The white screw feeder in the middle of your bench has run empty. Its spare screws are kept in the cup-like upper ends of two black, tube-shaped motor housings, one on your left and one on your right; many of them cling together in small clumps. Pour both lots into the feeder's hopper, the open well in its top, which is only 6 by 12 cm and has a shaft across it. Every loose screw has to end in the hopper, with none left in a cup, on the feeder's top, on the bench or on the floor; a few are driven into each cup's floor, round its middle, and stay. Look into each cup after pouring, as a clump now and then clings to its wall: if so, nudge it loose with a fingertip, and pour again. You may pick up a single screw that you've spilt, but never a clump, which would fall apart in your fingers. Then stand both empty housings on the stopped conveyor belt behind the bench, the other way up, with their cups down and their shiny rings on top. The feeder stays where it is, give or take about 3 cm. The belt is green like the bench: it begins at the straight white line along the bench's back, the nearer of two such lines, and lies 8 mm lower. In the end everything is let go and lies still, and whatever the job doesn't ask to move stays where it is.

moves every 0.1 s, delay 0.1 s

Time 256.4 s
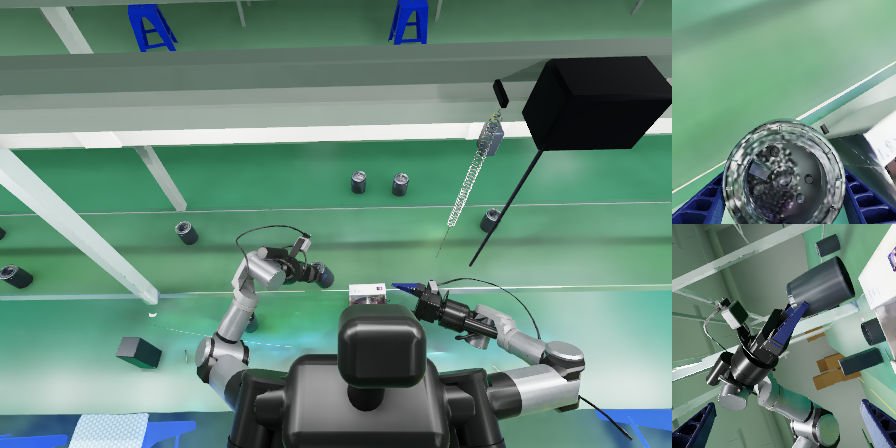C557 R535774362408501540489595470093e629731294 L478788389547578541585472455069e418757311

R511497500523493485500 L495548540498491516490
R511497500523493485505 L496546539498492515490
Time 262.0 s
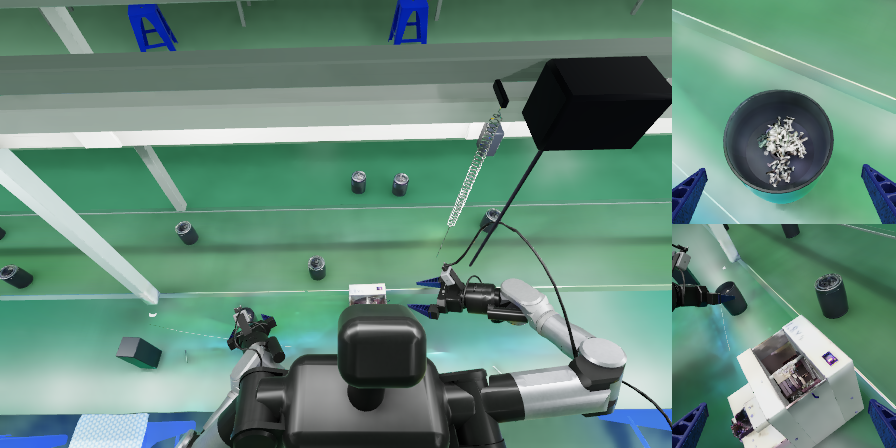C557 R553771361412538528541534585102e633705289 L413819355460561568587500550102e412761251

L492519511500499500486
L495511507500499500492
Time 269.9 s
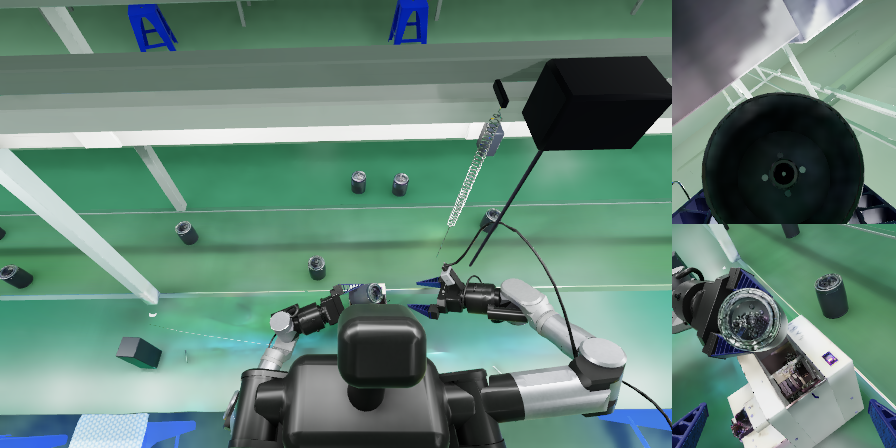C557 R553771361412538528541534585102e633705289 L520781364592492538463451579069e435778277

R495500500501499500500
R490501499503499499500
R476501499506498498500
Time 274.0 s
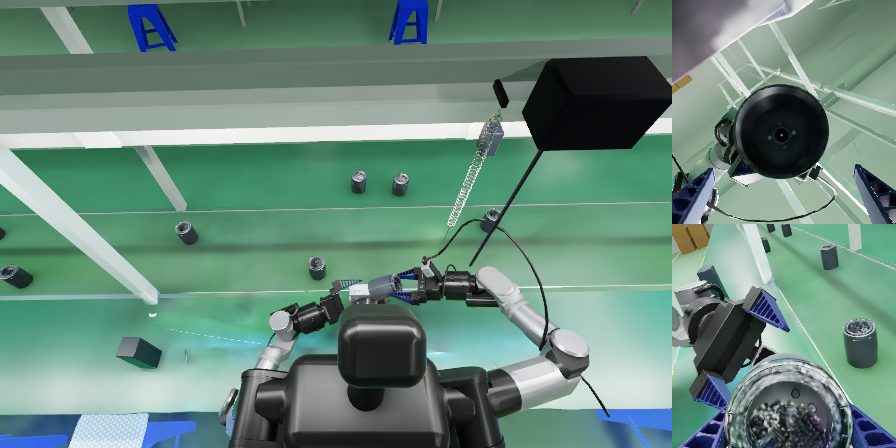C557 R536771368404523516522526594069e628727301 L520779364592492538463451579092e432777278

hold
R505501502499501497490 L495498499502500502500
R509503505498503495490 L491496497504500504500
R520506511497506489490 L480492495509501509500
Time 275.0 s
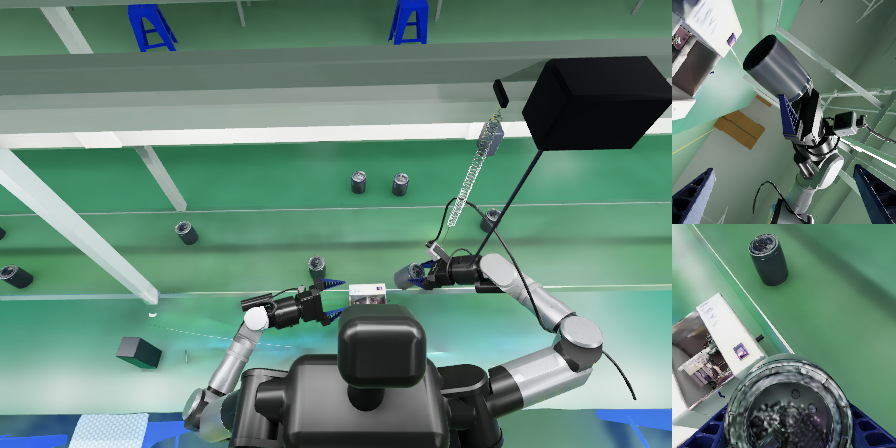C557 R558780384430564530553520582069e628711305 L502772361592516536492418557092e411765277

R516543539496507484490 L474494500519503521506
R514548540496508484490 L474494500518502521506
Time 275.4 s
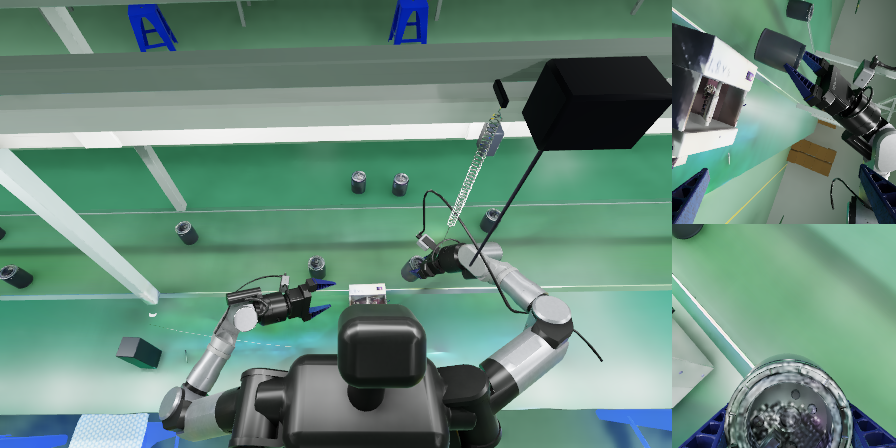C557 R564799400451581533567510574069e618717320 L491770360585534540522408533099e401755276

R514544536497507486490 L479495500515501515500e490487492
R512537527498505490490 L485497500509501511500
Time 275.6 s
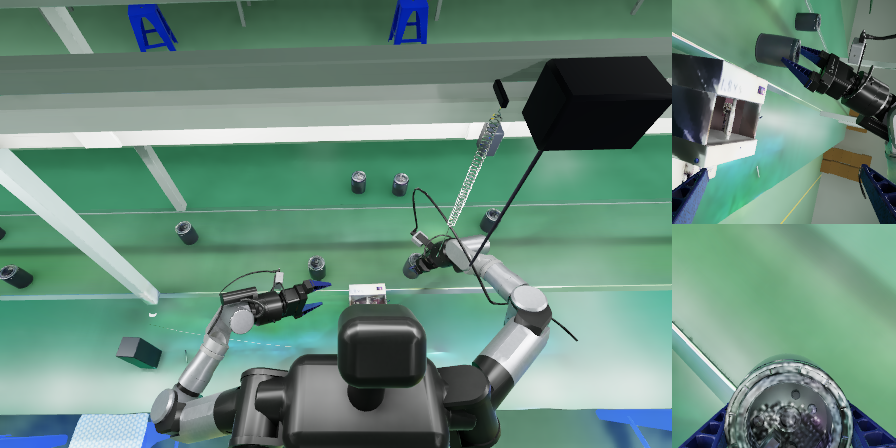C557 R566808408462586532571505570069e609721328 L486769361581540543534408521100e398751275

R510530518498504493490 L491498499506501507500
R508522509499503495490 L495500500503500503500
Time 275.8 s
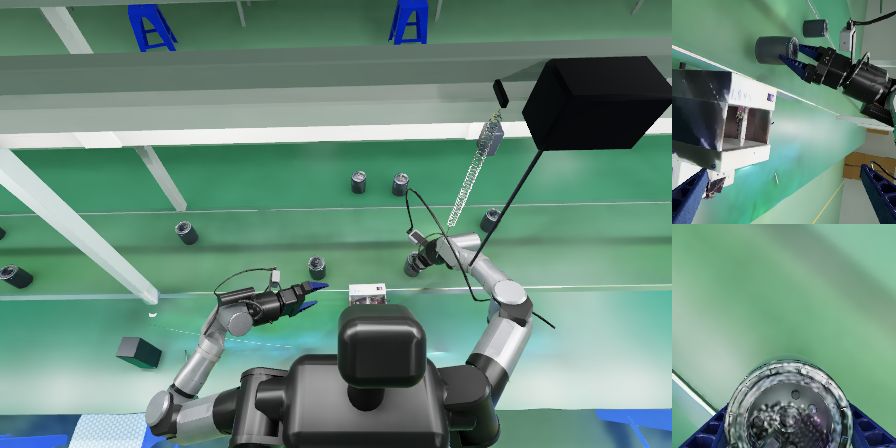C557 R568816413468589532573502568069e602726332 L483768360578543545540410516100e397749274

R503516503 L499501500
R502510501 L499501500
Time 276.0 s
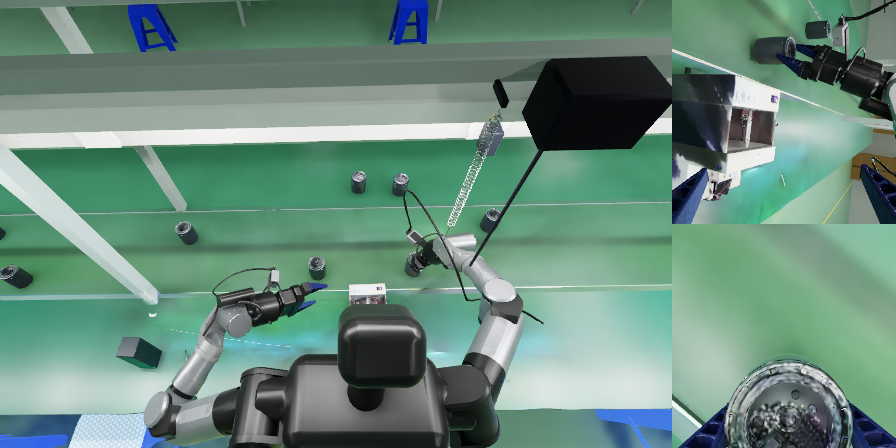C557 R569819414471590532574500567069e598728334 L483768360578544546542410514100e396748274

R502508499
R501504500
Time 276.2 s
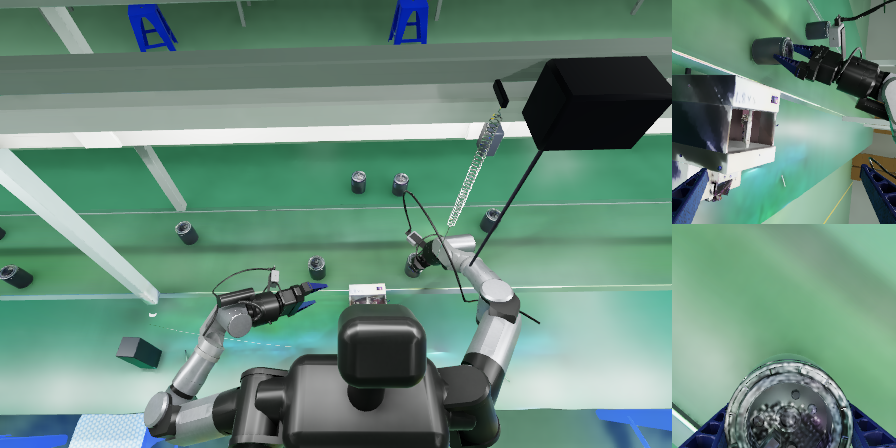C557 R569821414471590532575500567069e597729334 L483768360578544546542410514100e396748273

R500502499
hold
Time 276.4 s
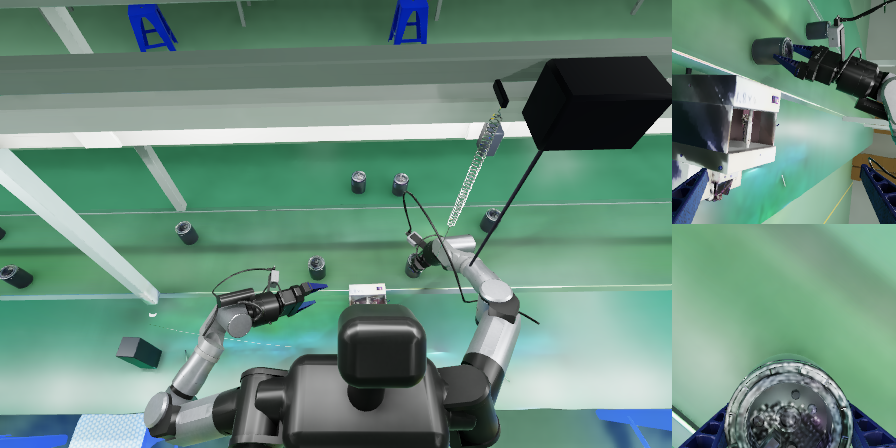C557 R569822414471590532575500567069e597729334 L483769360577544546542410514100e396748273

hold
R502501500
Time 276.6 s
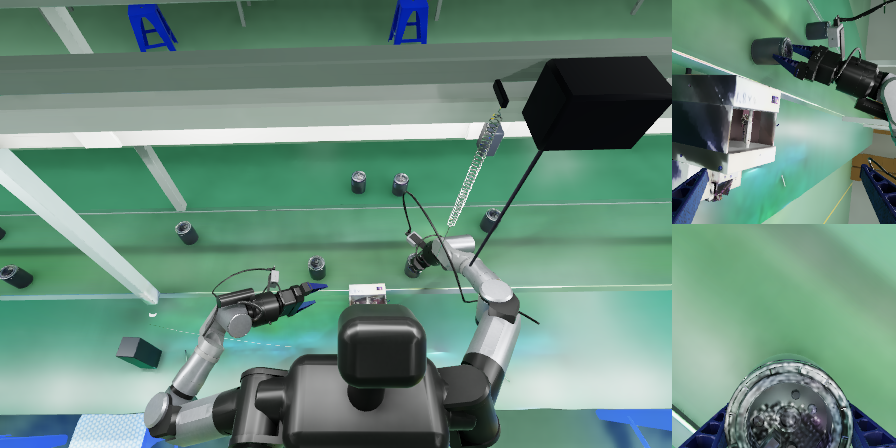C557 R569822414471590532575500567069e597729334 L482769360577543546542410514100e396749273

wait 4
R500500500500500500535
R500500500500500500535
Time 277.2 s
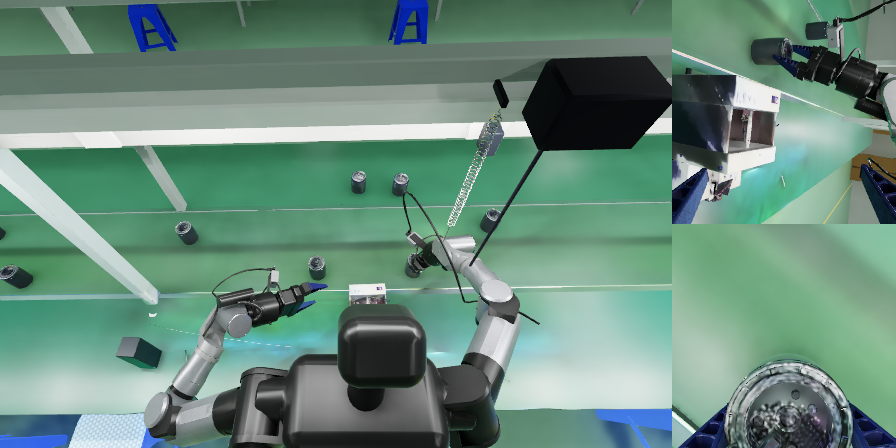C557 R569822414471590532575500567073e597729334 L482769360577543546542410515100e396749273

R500495499500500500527
R501490499500500500508
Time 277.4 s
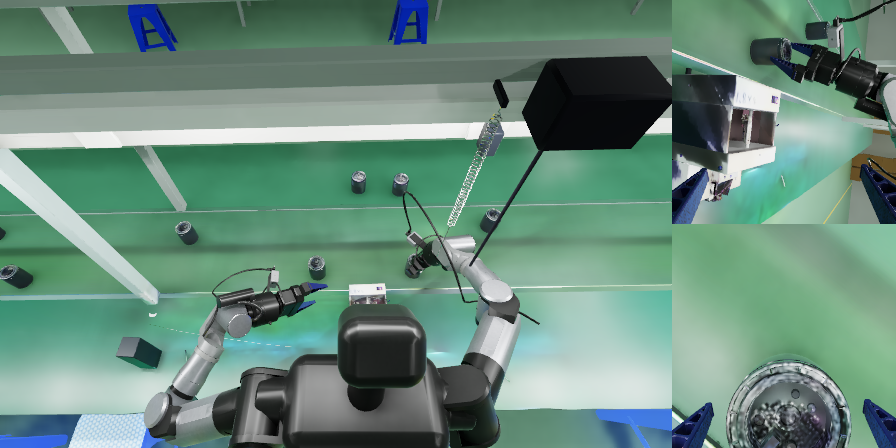C557 R569821414471590532575500567099e597729334 L482769360578543546542410515100e396749273

R502478497
R502469495
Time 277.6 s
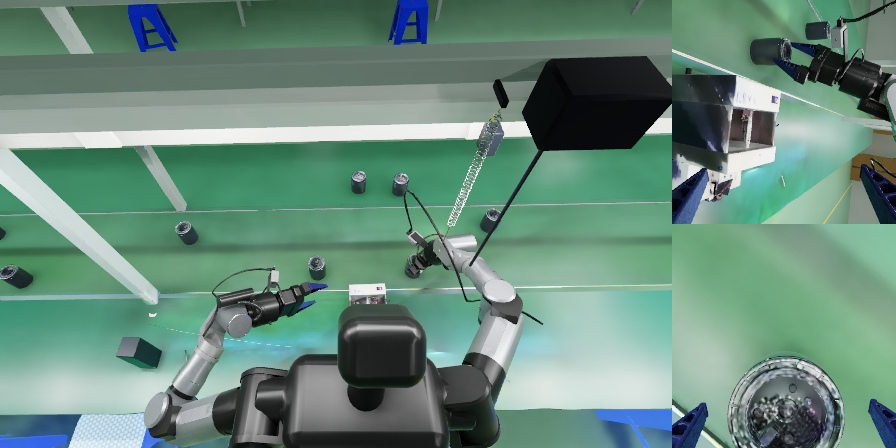C557 R570819414471590533575500566103e599727334 L482769360578543546542410515100e396749273

R503465495
R501466494
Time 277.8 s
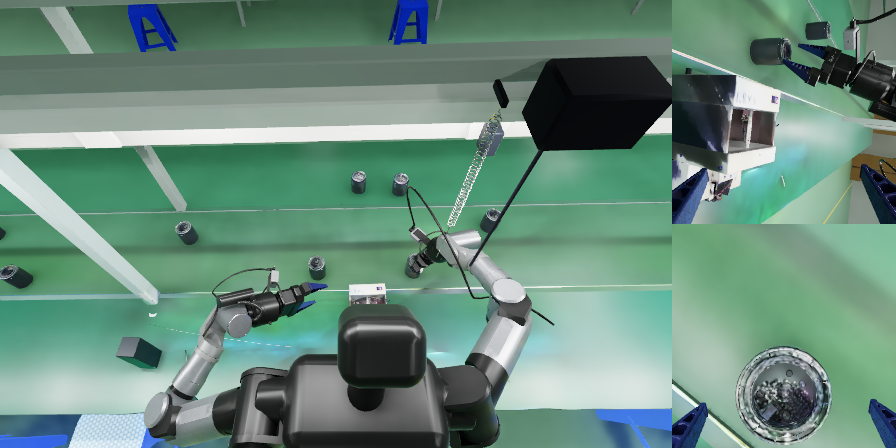C557 R571812413472590533575500566103e603723332 L482769360577543546542410515100e396749273

R501475496
R499484498
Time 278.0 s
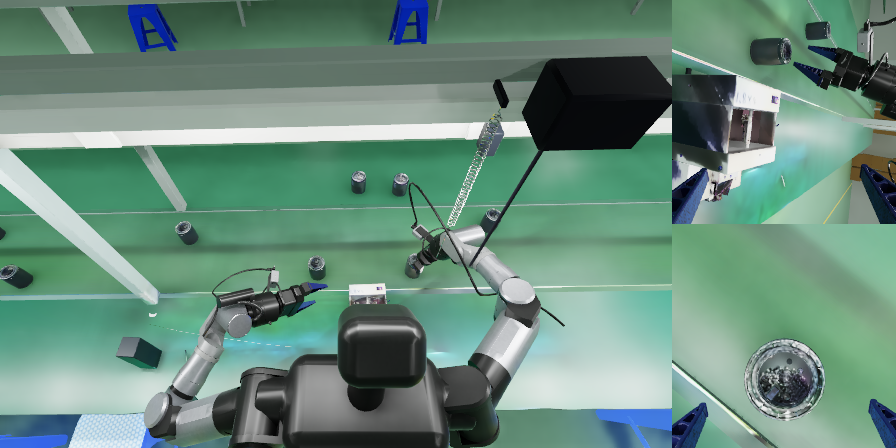C557 R572805412472590533575500566103e606719331 L482769360577543546542410515100e396749273

R499494498
R499497500
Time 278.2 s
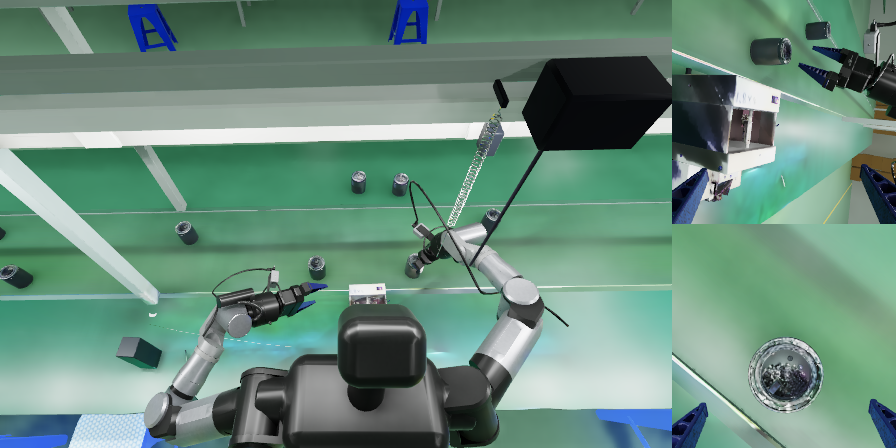C557 R572803411471590533575500567103e607718331 L482769360577543546542410515100e396749273

hold
hold
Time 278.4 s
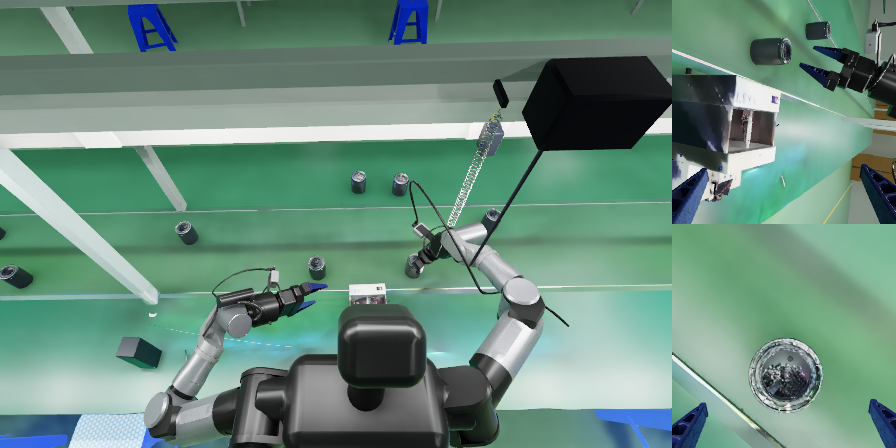C557 R572803412471590533575500567103e607717331 L482769360577543546542410515100e396749273

hold
hold
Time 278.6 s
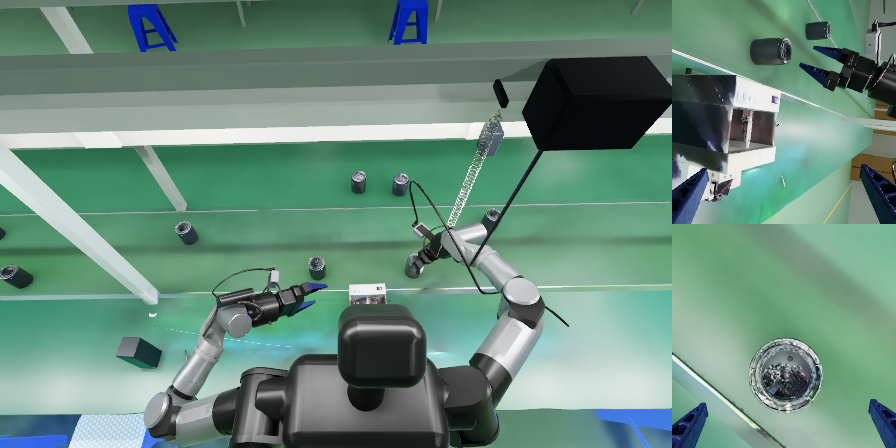C557 R572803411471590533575500567103e607717331 L482769360577543546542410515100e396749273

hold
hold
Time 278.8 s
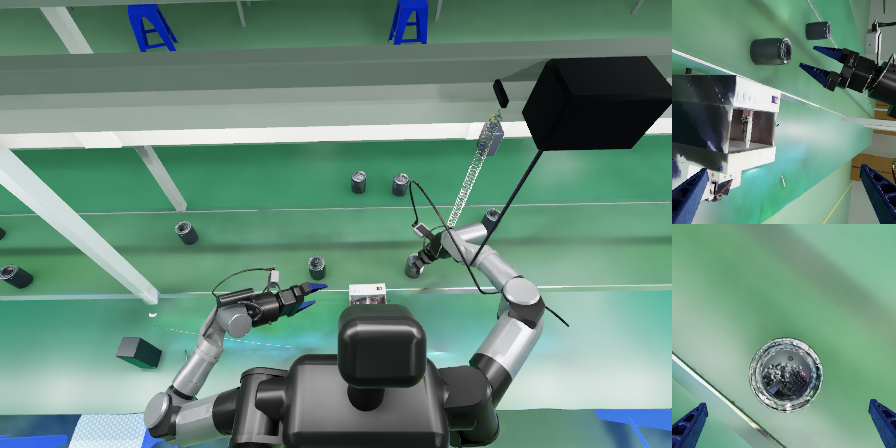C557 R572803411471590532575500567103e607717331 L482769360577543546542410515100e396749273

hold
hold
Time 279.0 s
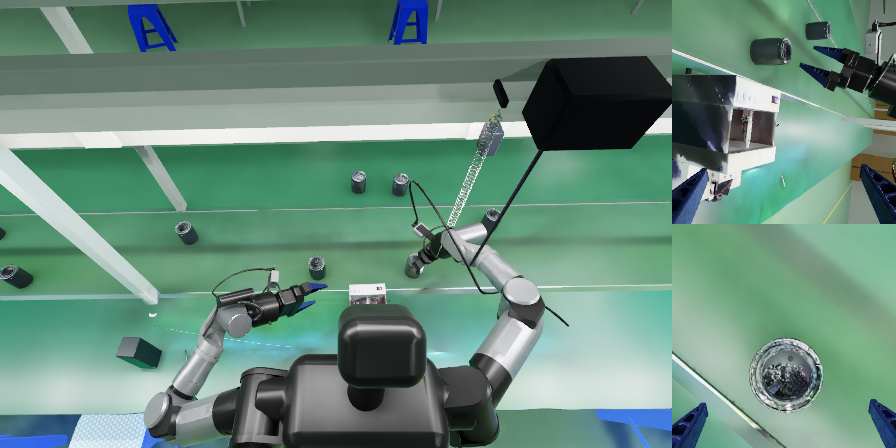C557 R572803411471590532574500567103e607717331 L482769360577543546542410515100e396749273

hold
hold
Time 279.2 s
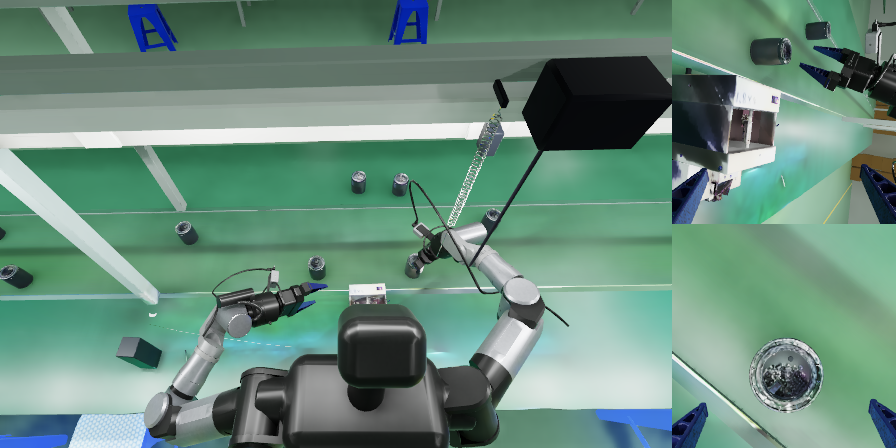C557 R572803411471590532574500567103e607717331 L482769360577543546542410515100e396749273

hold
hold
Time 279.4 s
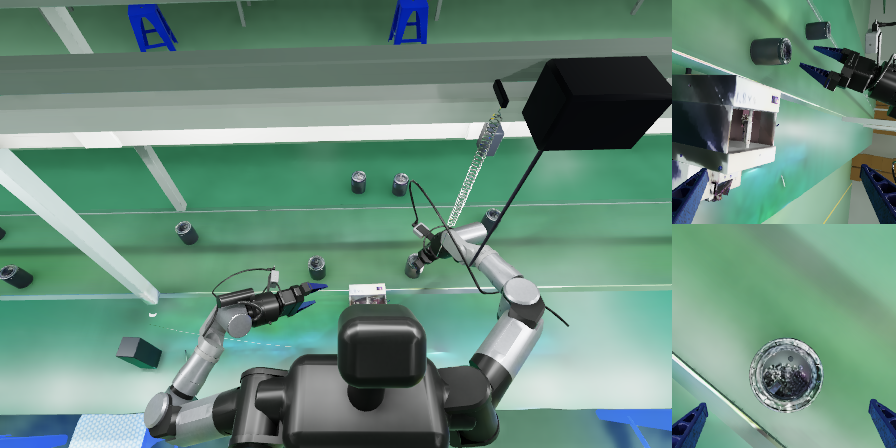C557 R572803411471590532574500567103e607717331 L482769360577543546542410515100e396749273

done
